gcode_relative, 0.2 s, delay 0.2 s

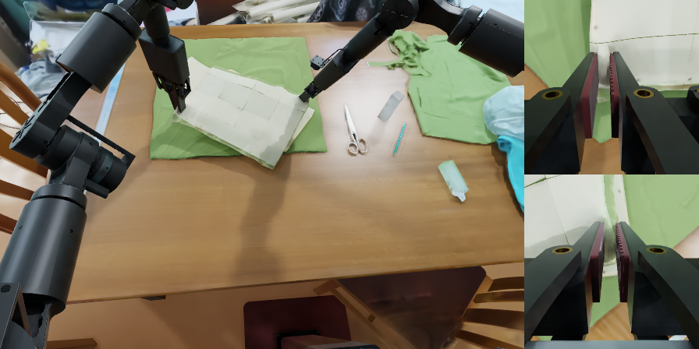R 641 23 88, 29 26 -92, 72 -69 3, 8. L 624 374 85, 2 3 -100, -53 -85 -3, 8. Camera 74 215 755, 44 -7 -90, -7 -100 4

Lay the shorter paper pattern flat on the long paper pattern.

T1 G91 G1 X7.1 Y-4.9 Z-5.4 A0.0 B-0.1 C-0.3 S1.4
T2 G91 G1 X8.4 Y-4.3 Z-6.9 A0.0 B0.0 C-0.5 S1.6
